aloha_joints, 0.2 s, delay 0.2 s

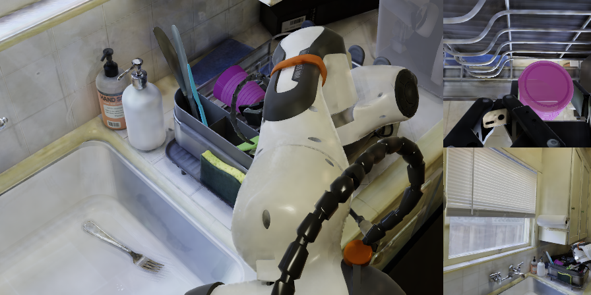R joints -33 66 -20 -49 84 126 -98, 753 -506 121, 79 18 -59, -24 97 -2, 59. Camera 91 -25 868, 58 -36 -73, -52 -85 0
[-0.568, 1.159, -0.358, -0.860, 1.461, 2.193, -1.716, 0.67]

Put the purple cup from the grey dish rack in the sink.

[-0.458, 0.817, -0.475, -1.205, 1.252, 2.164, -1.559, 0.22]
